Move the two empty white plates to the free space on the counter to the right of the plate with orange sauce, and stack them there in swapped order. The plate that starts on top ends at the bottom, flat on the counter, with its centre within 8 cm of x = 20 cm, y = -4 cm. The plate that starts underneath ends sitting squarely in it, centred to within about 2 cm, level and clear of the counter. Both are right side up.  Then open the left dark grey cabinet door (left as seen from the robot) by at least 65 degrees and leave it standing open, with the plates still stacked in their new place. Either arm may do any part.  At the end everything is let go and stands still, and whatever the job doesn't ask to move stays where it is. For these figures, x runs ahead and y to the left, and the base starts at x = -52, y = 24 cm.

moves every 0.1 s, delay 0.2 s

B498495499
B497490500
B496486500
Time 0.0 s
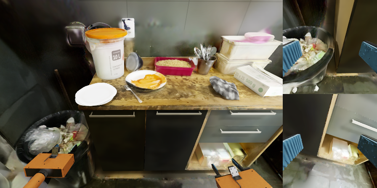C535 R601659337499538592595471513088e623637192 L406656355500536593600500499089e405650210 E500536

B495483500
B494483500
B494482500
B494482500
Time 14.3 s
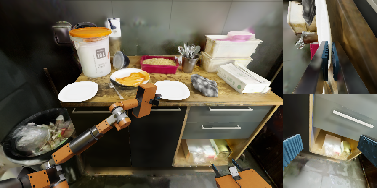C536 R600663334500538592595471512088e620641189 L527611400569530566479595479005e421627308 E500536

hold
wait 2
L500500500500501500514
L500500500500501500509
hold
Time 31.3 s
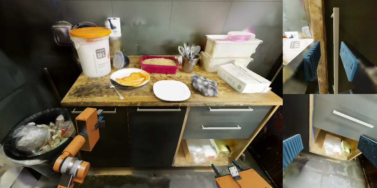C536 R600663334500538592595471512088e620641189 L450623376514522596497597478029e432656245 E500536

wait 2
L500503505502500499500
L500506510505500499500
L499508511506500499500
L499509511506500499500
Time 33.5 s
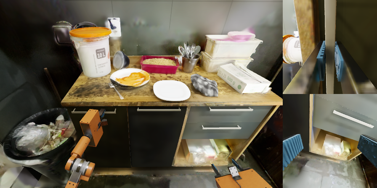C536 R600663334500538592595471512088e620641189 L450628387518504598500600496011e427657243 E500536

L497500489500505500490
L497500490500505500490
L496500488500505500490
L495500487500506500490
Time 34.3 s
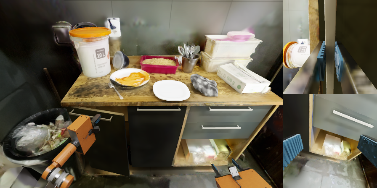C536 R600663334500538592595471512088e620641189 L447628376534504594499600496011e398658239 E500536

L493500488500506500490
L493500487500506500490
L495500490500504500490
L494501491500505500490
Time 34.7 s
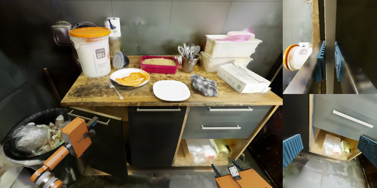C536 R600663334500538592595471512088e620641189 L445628371542503591499600497011e384655237 E500536

L493500489500506500490
L492500488500506500490
L492501489500506500490
L493501491500505500490
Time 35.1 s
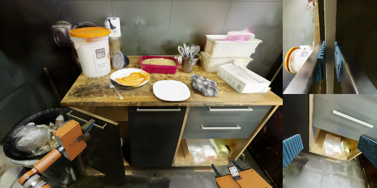C536 R600663334500538592595471512088e620641189 L442628367550503587499600497011e371650236 E500536

L492500491500505500490
L491500491499505501490
L491501490499505500490
L490501490500506500490
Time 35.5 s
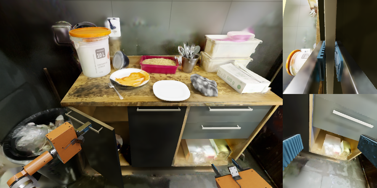C536 R600663334500538592595471512088e620641189 L439628362557503582498600497011e358643235 E500536

L492501492500505500490
L492501493500505500490
L490500492500506500490
L489501491499506501490
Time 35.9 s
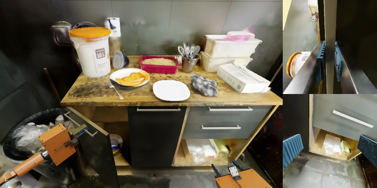C536 R600663334500538592595471512088e620641189 L435628358563503577498600498011e346634235 E500536

L489501491499505501490
L491501493500504500490
L490501494500505500490
L488501493500506500490
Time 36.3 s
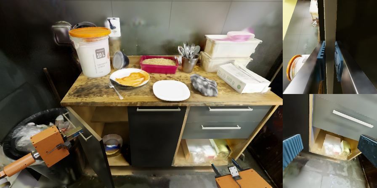C536 R600663334500538592595471512088e620641189 L431628355570503572498600498011e336623236 E500536

L488501493500506500490
L488501493499506500490
L490501495499504500490
L490501496500504501490
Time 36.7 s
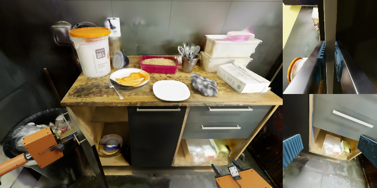C536 R600663334500538592595471512088e620641189 L426628351576502565498600498011e328613238 E500536

L488500495500506500490
L487501494500506500490
L487501494499506500490
L490501496499505500490
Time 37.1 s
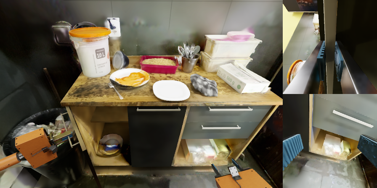C536 R600663334500538592595471512088e620641189 L422628349581502559498600499011e323603240 E500536

L490501497500504501490
L489500497500505500490
L489500497500505500490
L491500498500504500490
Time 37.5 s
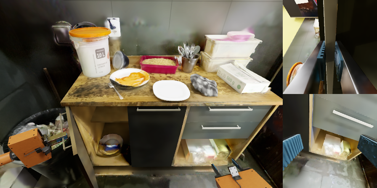C536 R600663334500538592595471512088e620641189 L417628347585502552498600499011e320596244 E500536

L492501498499503500490
L492500499500503500490
L494500499
L495500499499502500490
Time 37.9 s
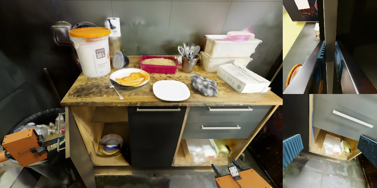C536 R600663334500538592595471512088e620641189 L413628345589502546498600499011e318591246 E500536

L494500499499503500490
L494500500500503500490
L495500500
L496500500500501500490
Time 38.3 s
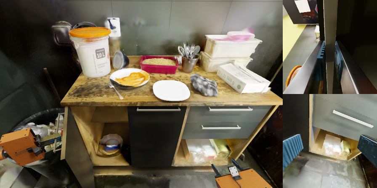C536 R600663334500538592595471512088e620641189 L411628345590502543498600499011e318590248 E500536

L496500499500502500490
L496500500
L496500500500501500490
L496500499499502500490
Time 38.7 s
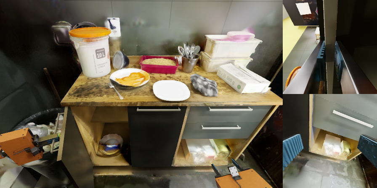C536 R600663334500538592595471512088e620641189 L409628344592502540498600499011e318589249 E500536

L496500500
L496500500500501500490
L497500500500502500490
L496500500
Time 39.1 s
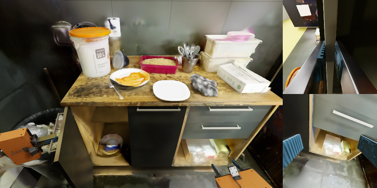C536 R600663334500538592595471512088e620641189 L408628344592503538498600499011e318588250 E500536

L496500500500501500490
L497501499500502500490
L498500500
hold
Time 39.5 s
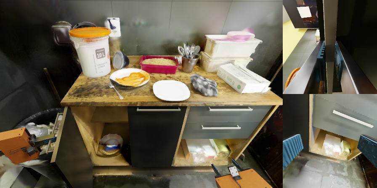C536 R600663334500538592595471512088e620641189 L406628344593503536497600499011e318588251 E500536

hold
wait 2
L500500500500500500523
L500500500500500500523
L500499500500500500517
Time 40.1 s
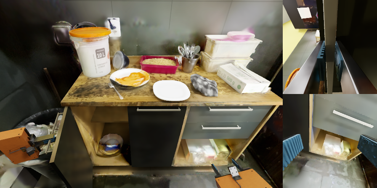C536 R600663334500538592595471512088e620641189 L406628344594503535497600499014e318588251 E500536

L500499500500500500505
hold
hold
hold
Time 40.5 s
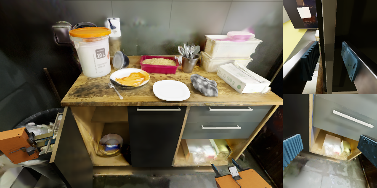C536 R600663334500538592595471512088e620641189 L405628344593503535497600499033e318588251 E500536

L494500498500500500516
L490500496500500500516
L489500496500500500507
L490500497
L492500497
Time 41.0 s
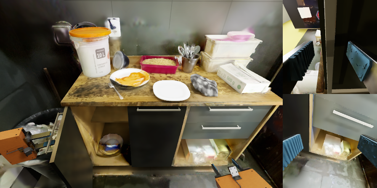C536 R600663334500538592595471512088e620641189 L403628343594503535498600499049e317586251 E500536

L483490493500500500510
L474480490499500500510
L484489494
L497500498
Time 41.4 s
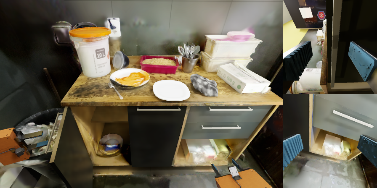C536 R600663334500538592595471512088e620641189 L396624341593502536498600499057e316581250 E500536

hold
hold
hold
hold
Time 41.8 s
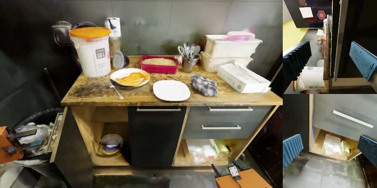C536 R600663334500538592595471512088e620641189 L393622340593503536498600498059e315574251 E500536

hold
hold
hold
hold
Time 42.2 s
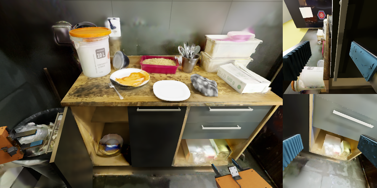C536 R600663334500538592595471512088e620641189 L393622340593503536498600498059e315574251 E500536

hold
hold
hold
hold
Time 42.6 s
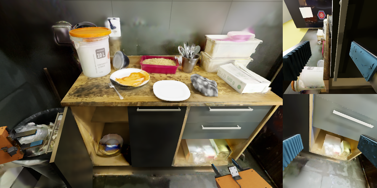C536 R600663334500538592595471512088e620641189 L393622340593503536498600498059e315574251 E500536

hold
hold
hold
hold
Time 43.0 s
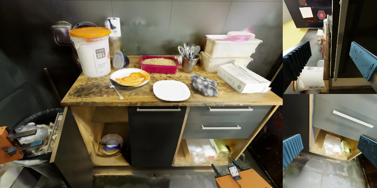C536 R600663334500538592595471512088e620641189 L393622340593503536498600498059e315574251 E500536

done
